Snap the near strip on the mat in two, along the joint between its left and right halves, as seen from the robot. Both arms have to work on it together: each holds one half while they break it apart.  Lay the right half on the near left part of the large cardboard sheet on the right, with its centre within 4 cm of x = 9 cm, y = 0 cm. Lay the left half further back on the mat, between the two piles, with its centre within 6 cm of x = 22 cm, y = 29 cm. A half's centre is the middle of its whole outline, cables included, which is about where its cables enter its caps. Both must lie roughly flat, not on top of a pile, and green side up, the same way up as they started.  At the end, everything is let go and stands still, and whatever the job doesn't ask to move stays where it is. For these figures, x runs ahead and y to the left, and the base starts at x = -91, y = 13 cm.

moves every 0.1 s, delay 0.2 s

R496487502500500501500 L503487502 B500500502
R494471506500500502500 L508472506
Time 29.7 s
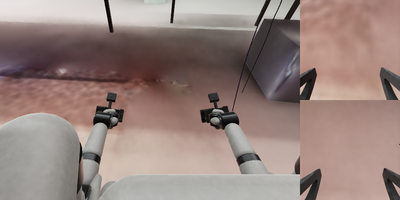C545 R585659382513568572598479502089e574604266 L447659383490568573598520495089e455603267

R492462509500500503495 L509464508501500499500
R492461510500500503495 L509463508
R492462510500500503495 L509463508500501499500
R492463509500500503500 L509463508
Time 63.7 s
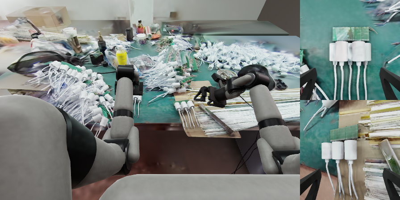C545 R563632377452578540587548511089e584590281 L475632395500584555600501499088e479592290

hold
R499498501
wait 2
L501498500
hold
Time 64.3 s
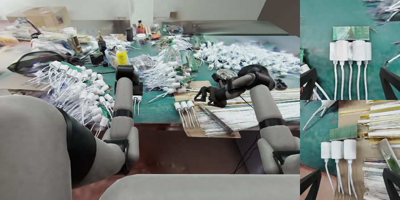C545 R563632377452578540587548511089e585590281 L475632395500584554600501499088e478592290

L500498500
hold
hold
hold
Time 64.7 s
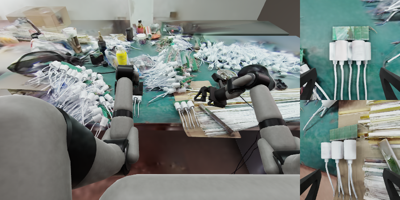C545 R563632377452578540587547511089e585590281 L475632395500584554600501499088e478592290

hold
hold
hold
hold
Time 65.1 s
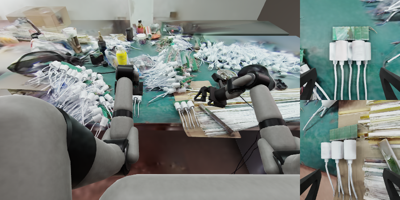C545 R563632377452578540587547511089e585590281 L475632395500584554600501499088e478592290

hold
hold
hold
hold
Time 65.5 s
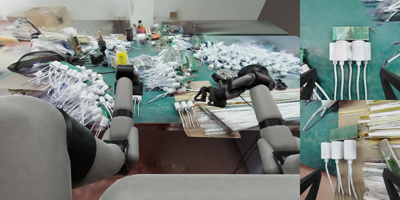C545 R563632377452578540587547511089e585590281 L475632395500584554600501499088e478592290

done
